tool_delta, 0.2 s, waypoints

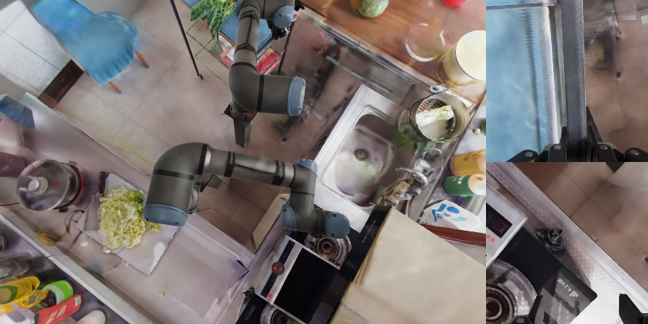R 272 976 -80, 0 100 0, -18 0 98, 72. L 163 1011 802, -1 100 0, 70 1 -71, 19. Camera 1888, 0 99 16, 100 0 0

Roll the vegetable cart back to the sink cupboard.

R500500500500500500501 L505525501500500500499
